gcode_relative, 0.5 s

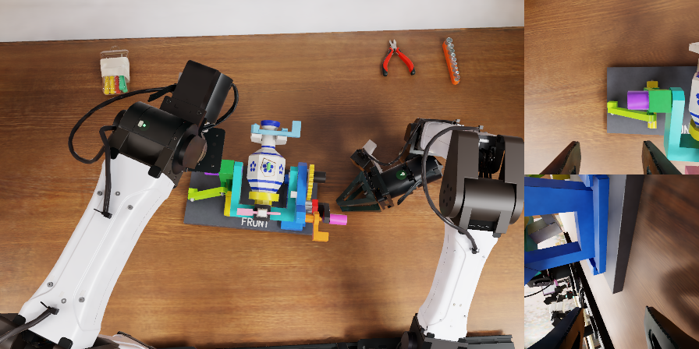R 298 -154 40, -27 89 -36, 0 -37 -93, 39. L 335 132 262, 40 6 -91, -13 -98 -13, 39. Camera 33 35 906, 36 -2 -93, -4 -100 1

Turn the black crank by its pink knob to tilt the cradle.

T1 G91 G1 X-0.8 Y0.2 Z-0.7 A0.0 B0.0 C0.0 S40.0
T2 G91 G1 X-0.5 Y-0.8 Z0.1 A0.3 B0.0 C-0.1 S40.1
